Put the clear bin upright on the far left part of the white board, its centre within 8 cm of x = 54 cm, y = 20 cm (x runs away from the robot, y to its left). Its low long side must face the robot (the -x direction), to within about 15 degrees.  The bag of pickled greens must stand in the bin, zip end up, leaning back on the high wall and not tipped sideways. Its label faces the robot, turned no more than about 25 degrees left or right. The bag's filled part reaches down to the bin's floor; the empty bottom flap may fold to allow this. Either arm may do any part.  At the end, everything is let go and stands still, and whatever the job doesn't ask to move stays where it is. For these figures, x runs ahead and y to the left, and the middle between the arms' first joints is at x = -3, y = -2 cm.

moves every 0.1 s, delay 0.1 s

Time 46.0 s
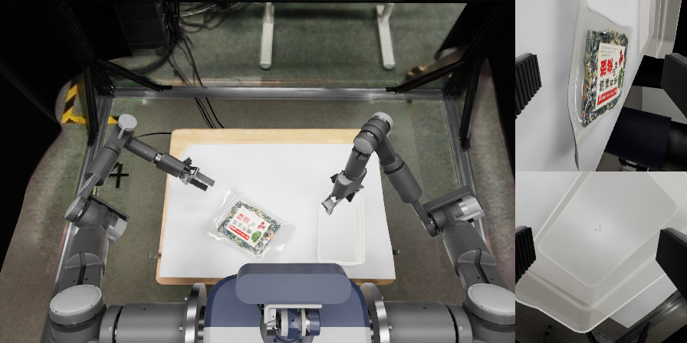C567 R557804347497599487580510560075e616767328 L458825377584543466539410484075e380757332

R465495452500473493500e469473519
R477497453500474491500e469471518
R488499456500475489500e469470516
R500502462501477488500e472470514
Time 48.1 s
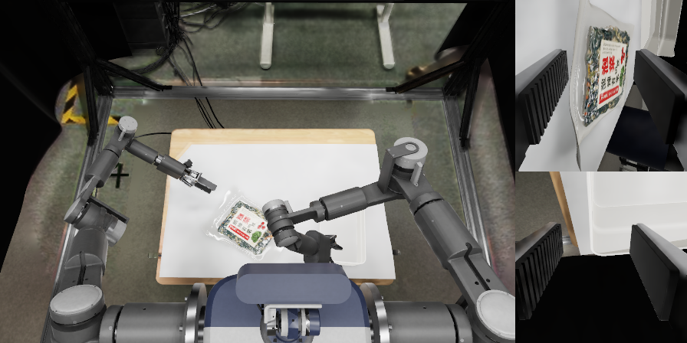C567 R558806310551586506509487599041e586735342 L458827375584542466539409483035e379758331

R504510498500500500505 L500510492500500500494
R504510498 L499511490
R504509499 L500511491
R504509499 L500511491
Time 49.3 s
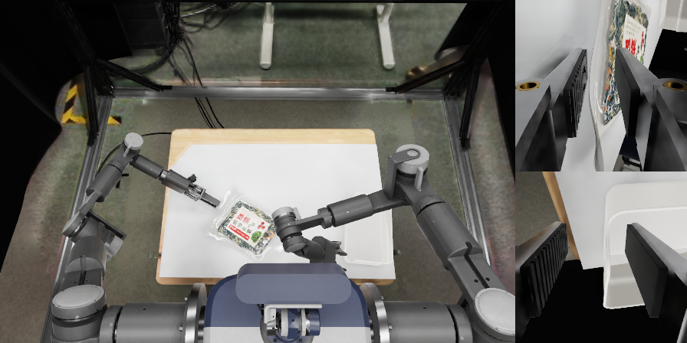C567 R563818310551586506511487599039e592742340 L461836366584542465539409483019e376766324

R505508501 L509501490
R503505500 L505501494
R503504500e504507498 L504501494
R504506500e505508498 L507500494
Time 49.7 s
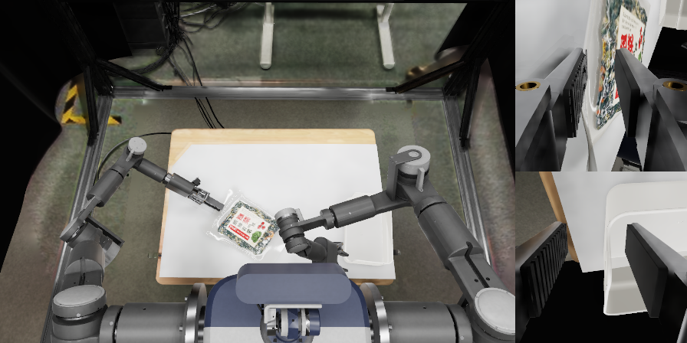C567 R565822310551586506511487599039e594744340 L465836362583542465539409483019e374768321

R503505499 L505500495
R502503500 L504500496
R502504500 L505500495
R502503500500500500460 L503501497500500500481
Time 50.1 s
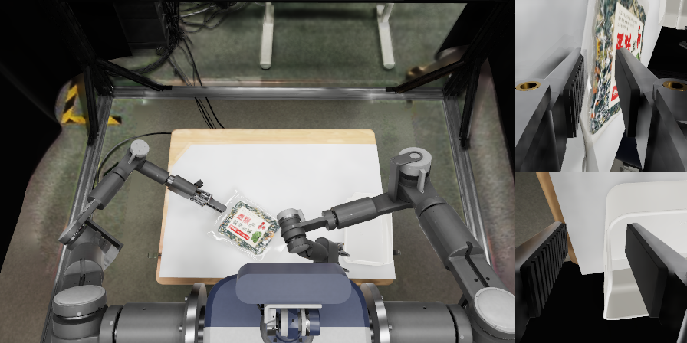C567 R566823310551586506511487599039e595746340 L467836360583542465539409483019e373769319

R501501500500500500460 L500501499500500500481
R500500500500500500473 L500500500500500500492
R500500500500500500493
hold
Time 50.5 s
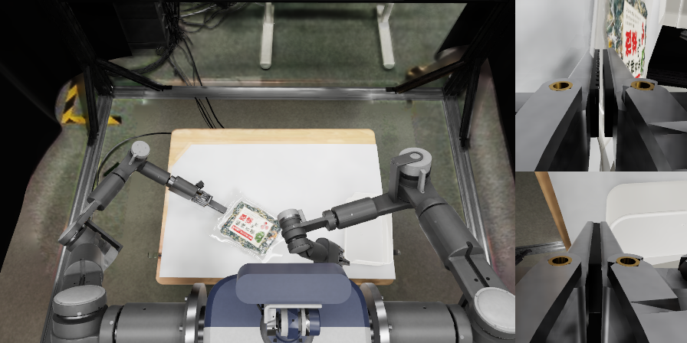C567 R567824310551586506511487599000e596746340 L468836360583542465539409483002e373770319

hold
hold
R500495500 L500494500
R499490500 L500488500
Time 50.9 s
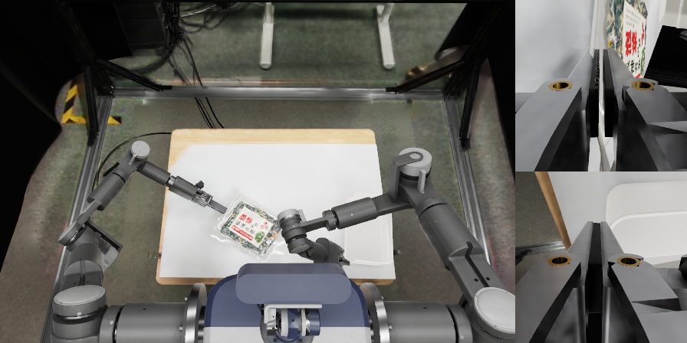C567 R567824310551586506511487599000e596746340 L468836360583542465539409483002e372770319

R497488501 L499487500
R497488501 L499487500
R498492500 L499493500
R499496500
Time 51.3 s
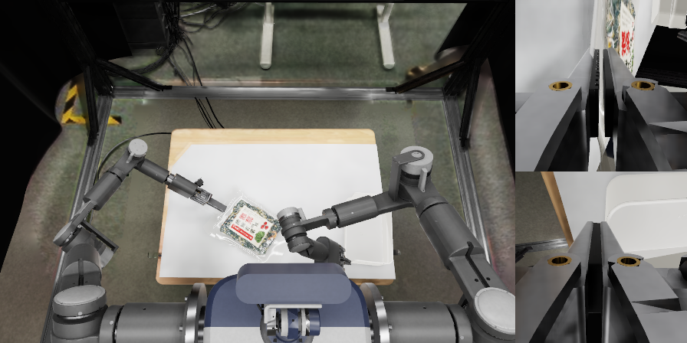C567 R567820310551586505511487599000e595745340 L468831359583542465539409484002e370768318

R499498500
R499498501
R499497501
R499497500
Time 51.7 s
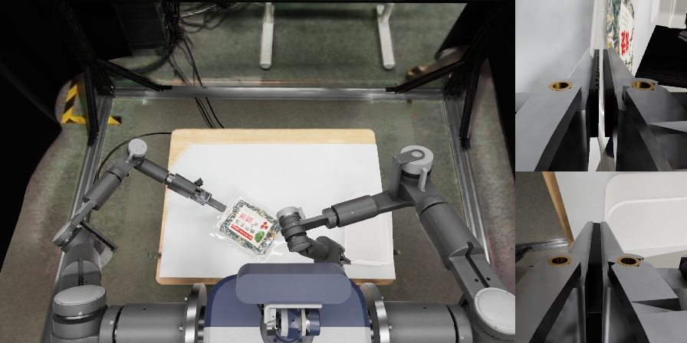C567 R566819310551586505511487599000e595744340 L468831359583542465539409483002e370768318

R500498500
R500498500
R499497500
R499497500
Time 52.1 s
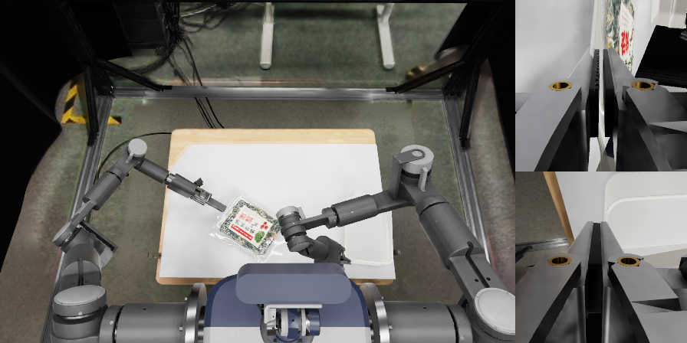C567 R566818310551586505511487599000e595744340 L468831359583542465539409483002e370768318

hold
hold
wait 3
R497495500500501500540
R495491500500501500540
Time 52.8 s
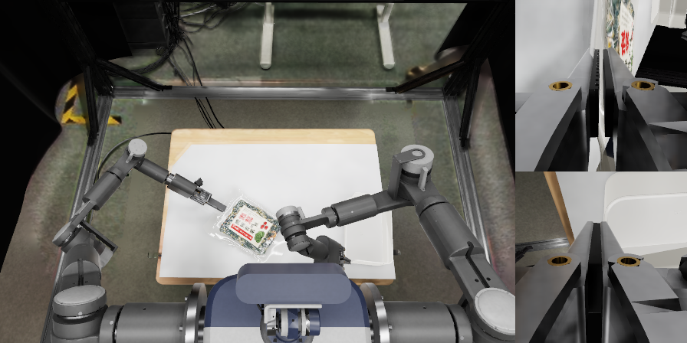C567 R566817310551586505511487599004e594743340 L468831359583542465539409483002e370768318

R498492500500501500533
R501493500500501500513
R507495500
R511497500
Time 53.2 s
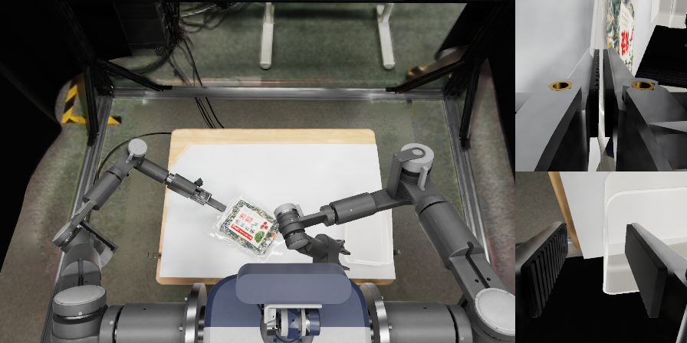C567 R565814309551586505512488598039e593742341 L468831359583542465539409483002e370768318

R513498501
R513498501
R514498500
R514498500
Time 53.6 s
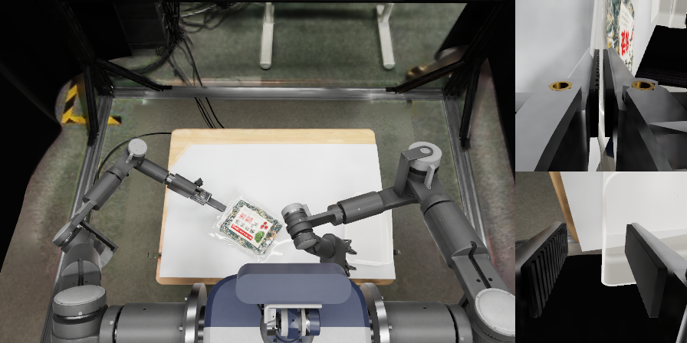C567 R570812309551586505512488598039e598741342 L468831359583542465539409483002e370768318

R513498501
R513498501
R513498500e512489504
R513499500e511487504
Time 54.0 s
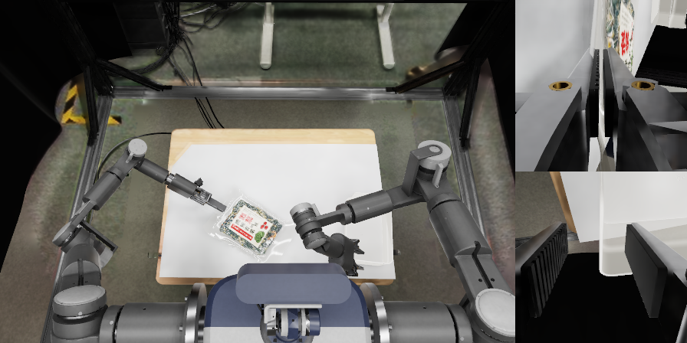C567 R576811309551586504512488598039e603740342 L468831359583542465539409483002e370768318

R513500502
R512503502
R510506501
R509508500
